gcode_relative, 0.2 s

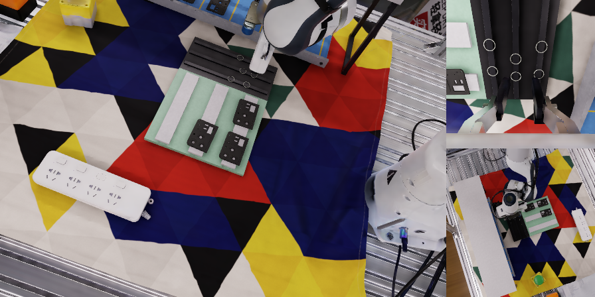R 381 -224 51, 0 0 -100, 1 -100 0, 28. Camera 399 423 743, -1 -49 -87, -94 -30 18

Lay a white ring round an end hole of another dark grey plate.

G91 G1 X0.0 Y0.0 Z0.0 A0.0 B0.0 C0.0 S27.2
